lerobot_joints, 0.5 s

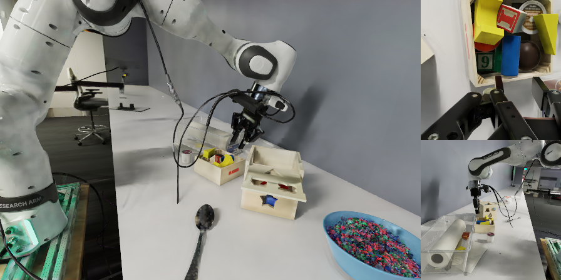R joints -3 27 -5 -87 15 99 -26, 616 -26 116, -24 25 -94, -22 93 30, 38. Camera 211 -623 360, 42 85 -32, 90 -42 5
{"j1.pos": -3.3, "j2.pos": 27.2, "j3.pos": -5.1, "j4.pos": -87.5, "j5.pos": 14.6, "j6.pos": 98.7, "j7.pos": -26.5, "grip.pos": 44}

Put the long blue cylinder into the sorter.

{"j1.pos": -2.8, "j2.pos": 26.2, "j3.pos": -5.4, "j4.pos": -90.2, "j5.pos": 14.7, "j6.pos": 100.4, "j7.pos": -25.1, "grip.pos": 43}
